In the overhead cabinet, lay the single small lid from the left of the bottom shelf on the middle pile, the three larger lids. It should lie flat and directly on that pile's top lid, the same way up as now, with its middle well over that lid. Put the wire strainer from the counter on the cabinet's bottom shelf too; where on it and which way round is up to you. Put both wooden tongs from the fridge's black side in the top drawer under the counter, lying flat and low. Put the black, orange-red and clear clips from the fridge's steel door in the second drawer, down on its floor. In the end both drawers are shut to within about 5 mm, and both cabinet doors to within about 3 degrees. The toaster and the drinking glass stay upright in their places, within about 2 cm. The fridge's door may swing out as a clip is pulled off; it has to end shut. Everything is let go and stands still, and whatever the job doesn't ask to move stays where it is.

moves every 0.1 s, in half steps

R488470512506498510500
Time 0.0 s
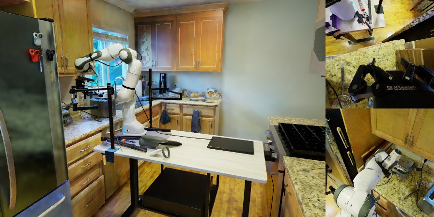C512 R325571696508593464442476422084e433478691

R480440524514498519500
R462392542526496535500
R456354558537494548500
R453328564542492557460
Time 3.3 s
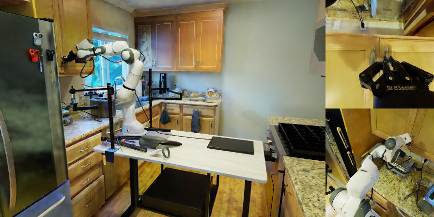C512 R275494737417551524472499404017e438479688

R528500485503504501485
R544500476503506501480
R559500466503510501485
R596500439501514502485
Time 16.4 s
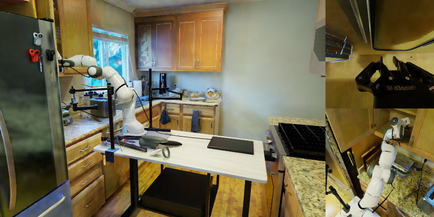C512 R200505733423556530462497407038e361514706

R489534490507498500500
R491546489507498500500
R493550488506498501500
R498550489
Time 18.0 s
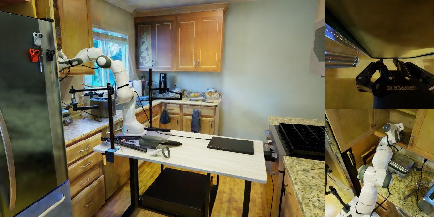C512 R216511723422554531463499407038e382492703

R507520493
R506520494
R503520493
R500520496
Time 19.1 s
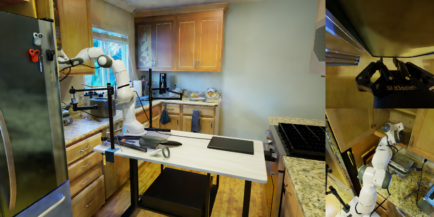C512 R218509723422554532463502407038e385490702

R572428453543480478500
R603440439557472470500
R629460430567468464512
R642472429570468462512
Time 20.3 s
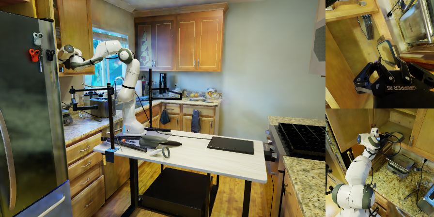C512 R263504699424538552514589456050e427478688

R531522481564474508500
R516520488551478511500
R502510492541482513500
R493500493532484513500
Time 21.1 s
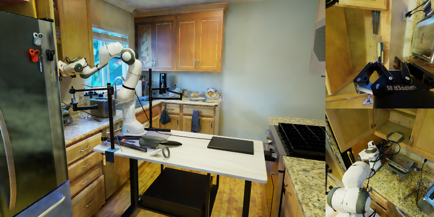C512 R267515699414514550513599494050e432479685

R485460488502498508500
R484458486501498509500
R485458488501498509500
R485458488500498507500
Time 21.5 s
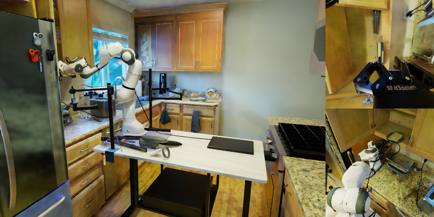C512 R267515699414513549512599495050e432479684

R485462491500498507500
R486470492
R488484496
R492496498
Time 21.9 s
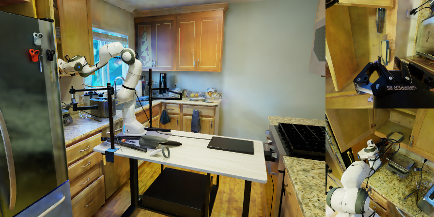C512 R266510698413510549509599495050e433479684

R493504500
R493508500
R493508500
R494506499
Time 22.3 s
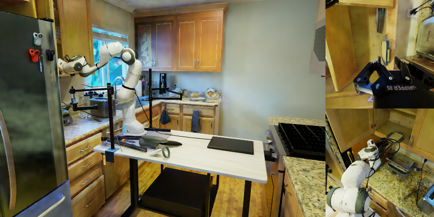C512 R266510698413510549509599495050e432479684

R494504499
hold
hold
hold
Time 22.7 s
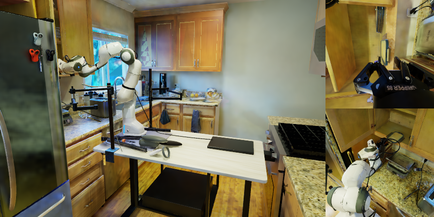C512 R265510698413511548509599494050e431479684

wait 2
R489502516
R476504534
R463506544
R454508547
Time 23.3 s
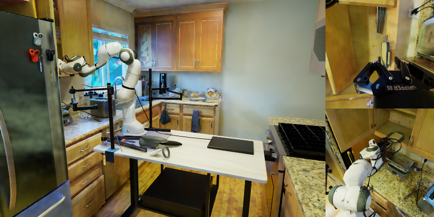C512 R263511702413510549509600495050e429478685

R450510538
R454508528
R466506514
R478502506
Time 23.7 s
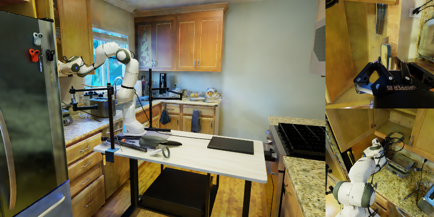C512 R257512706413511549509599495050e423478687

R489500502
R496498500
R500498500500500500460
R500498500500500500460
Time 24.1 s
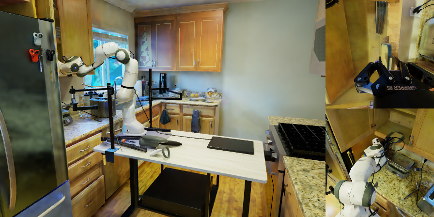C512 R256512706413511549509599495041e422478688

R500500500500500500460
R500500500500500500463
R500500500500500500472
R502500499500500500482
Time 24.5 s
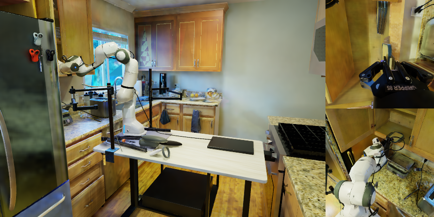C512 R256510706413510549508600495014e422478688

R503512498499500498485
R503516498501500497486
R503516498501500497486
R503516498
R503516498
R503516498
R503516498
R503516498
R503516498
R503516498
R503516498
R503516498
R503516498
R503514498
R503514498
R502494499500500500490
R499474498502500503490
R487442510504506507490
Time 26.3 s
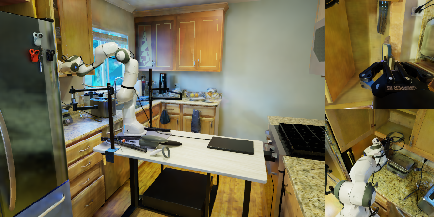C512 R256510706413509549508600495013e422478688

R479412523506512510490
R455396568505532509490
R434394606506552506490
R427412634503564501490
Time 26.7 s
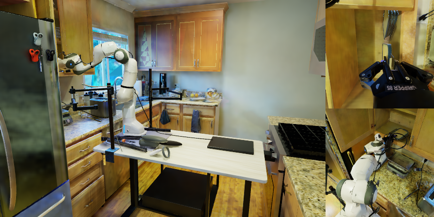C512 R252499716422505562504600497013e417479690

R423434641499568498490
R440454643494570494490
R457464644491570494490
R477472631490564495490
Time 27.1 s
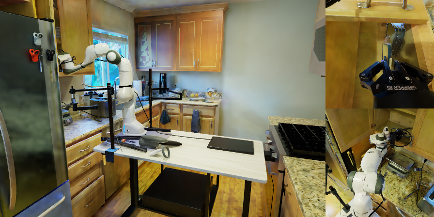C512 R246495737447506585504600495013e399483695

R491474616488558496490
R498486593487546494490
R500494573484536493490
R501502551484524493490
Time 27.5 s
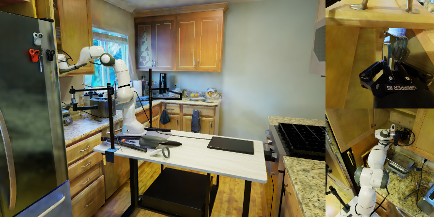C512 R245497751466511593504599489013e387488699

R502506534485516495490
R505496520488512496490
R507486512492508498490
R510486508493508497539
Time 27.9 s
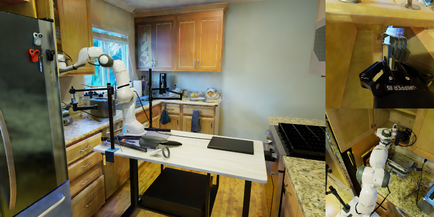C512 R244499753469515594505599486014e384490700

R511486507493506497539
R511486507493506497537
R511482507496506498528
R509480506497506499519
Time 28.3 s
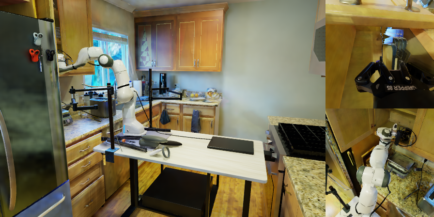C512 R245498754471517594505599484045e384491700

R505486504497504499510
R500496500
R499500498
hold
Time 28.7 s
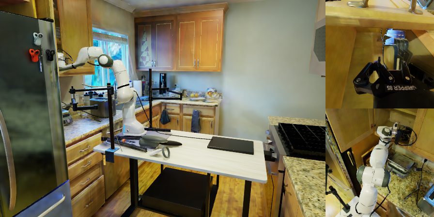C512 R245497754472518594505598483052e383491700

hold
hold
hold
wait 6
R501506502491500496500
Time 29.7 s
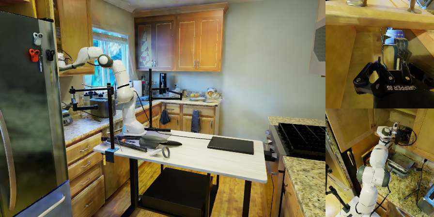C512 R245497754472518594505598483052e383491700

R503514501480500494500
R503522501469500491500
R500526500463498490500
R499526491462498488500
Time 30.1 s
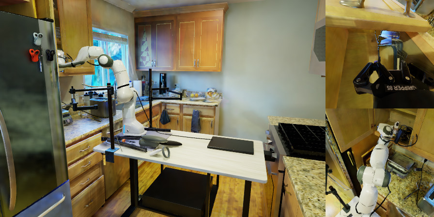C512 R247500754474533591509594468052e383491701

R498526482465498489500
R503518458476498491500
R507514439485500495500
R499492442493500497500
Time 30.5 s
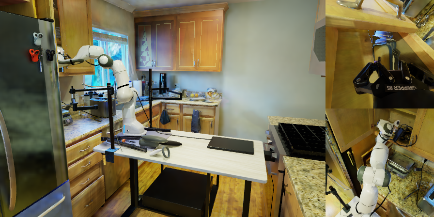C512 R248502748475544586513590457052e383491700

R493470450
R483464484
R476468515
R471484541
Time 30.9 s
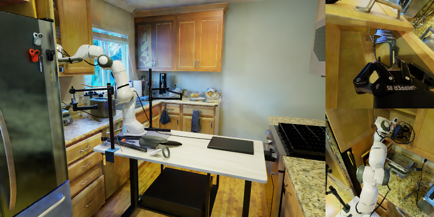C512 R247497745475545585513589457052e381493699

R471496556
R471502560
R470502563
R467498558
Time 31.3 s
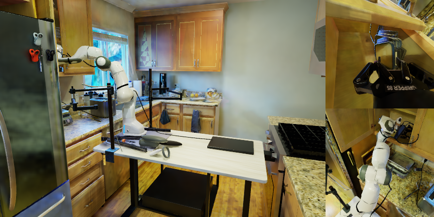C512 R245497753477547585513588455052e377496701

R468496555
R474494537
R478494521502496503500
R489484486502496503500
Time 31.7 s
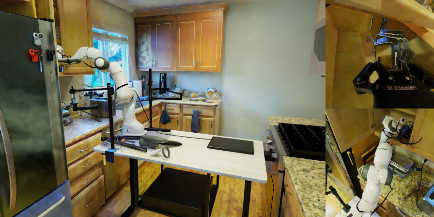C512 R244498759477547585513588455052e375497703

R497472457502494503500
R515462413494494513500
R535454378486496520500
R551454370482498525500
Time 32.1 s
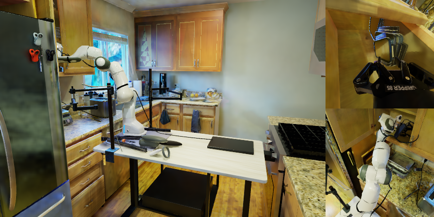C512 R243494750472549583511587452052e376496701

R564460374481500526500
R561474401485502521500
R557486425488504519500
R542498458493506511500
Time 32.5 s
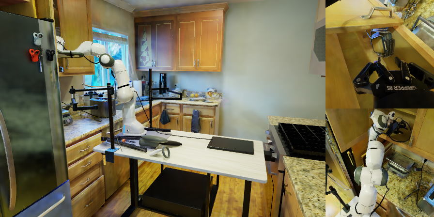C512 R249487731465554577501582443052e385490696

R531506481498506508500
R520510495
R514512501
R515510502
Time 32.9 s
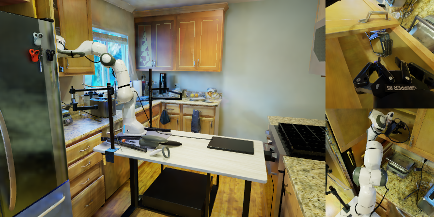C512 R251487729465554576499582442052e387489696

R514506503
R514504503
R511502503
R506502501
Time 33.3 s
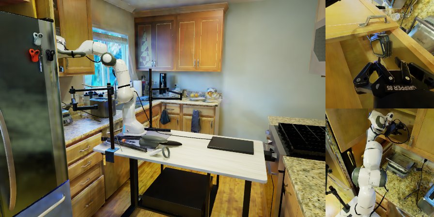C512 R253488730466553577497582443052e389488695

R498500501
R496500500
R494500501
R494500499
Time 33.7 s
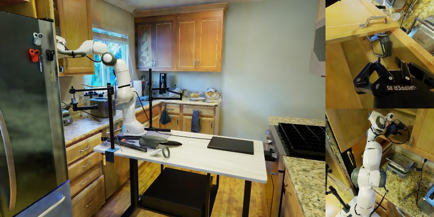C512 R253488730465553578497582443052e390487695

R494500499
hold
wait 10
R523520491490502499500
R548540482480504498500
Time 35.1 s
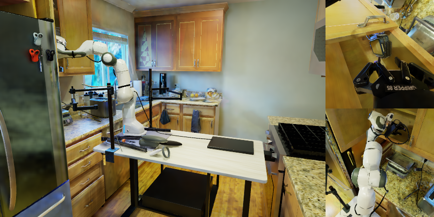C512 R253489729465555576498580440052e391487695

R587576484467508499500
R623600490461514501500
R641626512459520506494
R652642529459524509494
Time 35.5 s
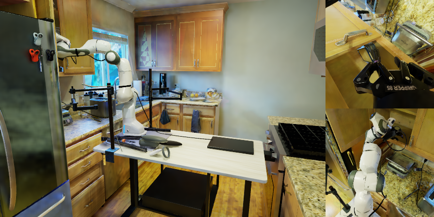C512 R262503726467571562495564423047e401483695

R648658550461526512500
R643668560462526514500
R635674570463528516500
R627674572464528518500
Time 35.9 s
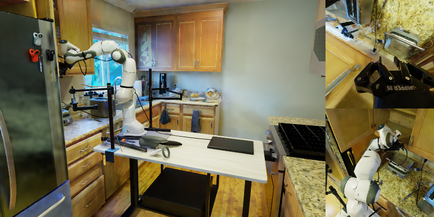C512 R276526734469582548483545412045e416479692

R618672573465526519500
R611670573464526522500
R608668572466526521500
R607664571469526519500
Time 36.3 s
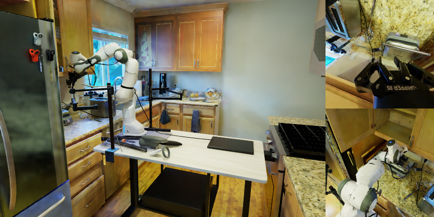C512 R288551746466587536469525408045e424478692

R605662567474524518500
R604660565475524517500
R604658563479524515500
R603656564481522514500
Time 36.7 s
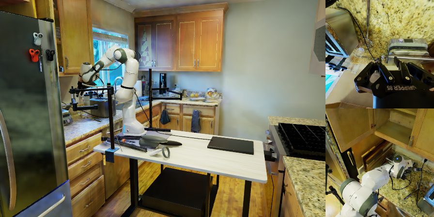C512 R299572756462588530457512410045e425478694

R598658564487520513500
R596660565488518512500
R596660565492518510500
R597660567495518508500
